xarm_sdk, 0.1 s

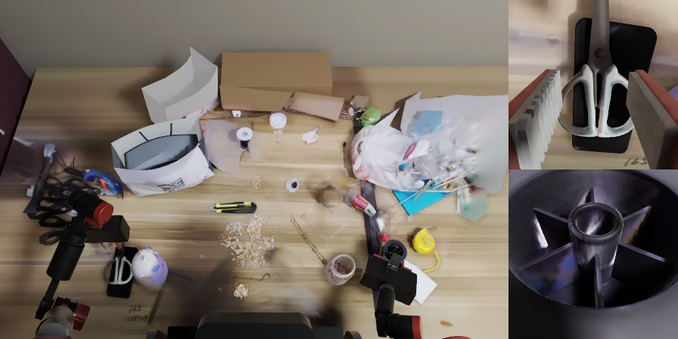R 348 -406 116, 76 -35 -54, -42 -91 -1, 53. L 384 444 96, -7 1 -100, 3 -100 -1, 33. Camera -25 -7 1328, 48 1 -88, 0 -100 -1
right.set_servo_cartesian([348.5, -405.6, 115.8, -179.1, -57.2, -25.8])
right.set_gripper_position(639)
left.set_servo_cartesian([384.0, 444.0, 96.1, -179.5, 4.1, 2.0])
left.set_gripper_position(403)

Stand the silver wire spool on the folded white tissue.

right.set_servo_cartesian([313.4, -454.1, 101.0, -180.2, -57.4, -18.7])
right.set_gripper_position(490)
left.set_servo_cartesian([383.9, 444.0, 96.0, -179.5, 4.1, 1.9])
left.set_gripper_position(416)
